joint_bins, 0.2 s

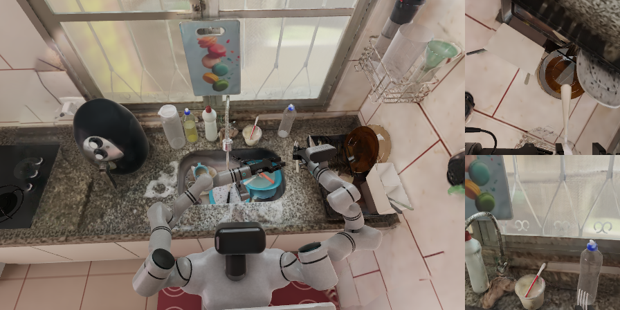R joints 25 74 -58 -125 -118 -90 202, 450 -277 284, 86 21 -46, 22 -97 -2, 7. L joints -56 -110 114 69 51 25 51, 415 -207 233, 26 -97 2, 84 22 -50, 40. Camera -108 20 1150, 53 -3 -85, -5 -100 0

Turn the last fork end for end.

128 128 128 128 128 128 128 0 115 116 121 108 127 131 137 160
